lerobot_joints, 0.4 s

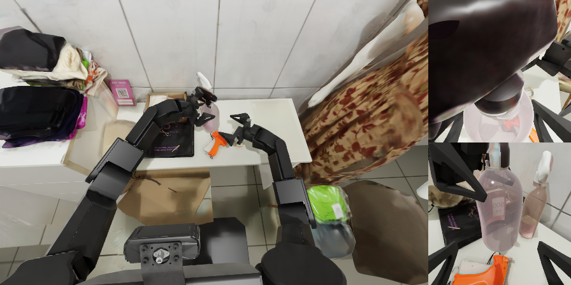R joints -24 25 12 -76 -36 50 22, 520 -152 165, 56 80 -20, 82 -57 1, 99. L joints 52 -9 -44 62 45 -37 -37, 570 -76 210, 31 -85 -43, -94 -34 0, 77. Camera 108 -59 816, 45 -5 -89, -5 -100 2
{"right_j1.pos": -24.2, "right_j2.pos": 25.2, "right_j3.pos": 11.6, "right_j4.pos": -76.4, "right_j5.pos": -35.7, "right_j6.pos": 50.3, "right_j7.pos": 22.2, "right_grip.pos": 99, "left_j1.pos": 51.6, "left_j2.pos": -9.1, "left_j3.pos": -43.6, "left_j4.pos": 61.7, "left_j5.pos": 45.0, "left_j6.pos": -37.4, "left_j7.pos": -36.6, "left_grip.pos": 77}

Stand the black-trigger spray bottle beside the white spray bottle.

{"right_j1.pos": -27.9, "right_j2.pos": 21.3, "right_j3.pos": 13.7, "right_j4.pos": -71.4, "right_j5.pos": -31.0, "right_j6.pos": 49.6, "right_j7.pos": 19.7, "right_grip.pos": 99, "left_j1.pos": 51.8, "left_j2.pos": -9.0, "left_j3.pos": -43.8, "left_j4.pos": 61.7, "left_j5.pos": 44.8, "left_j6.pos": -37.5, "left_j7.pos": -36.6, "left_grip.pos": 36}
